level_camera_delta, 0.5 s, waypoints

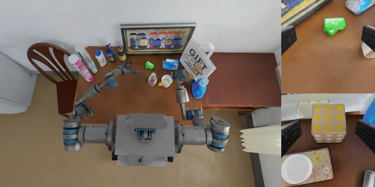R 439 1348 580, 57 77 30, 46 0 -89, 79. L -51 1196 620, 50 67 55, 73 1 -69, 91. Camera 1406, -1 95 30, 100 1 0

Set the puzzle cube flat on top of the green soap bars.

R511519506500500500460 L503502499499500500502
